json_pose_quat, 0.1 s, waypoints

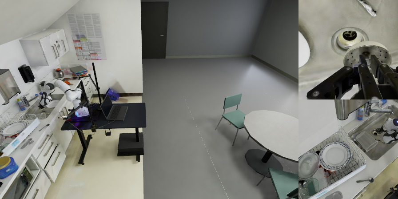R 704 -248 -12, 40 -15 -91, 36 93 1, 15. Camera -948 1936 1553, -5 -83 -56, -100 6 0
{"arm": {"position": [0.704, -0.248, -0.012], "rotation": [0.214, 0.182, 0.959, -0.036], "gripper": 0.015}}

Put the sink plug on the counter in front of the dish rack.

{"arm": {"position": [0.649, -0.214, 0.029], "rotation": [0.213, 0.166, 0.962, -0.038], "gripper": 0.000}}
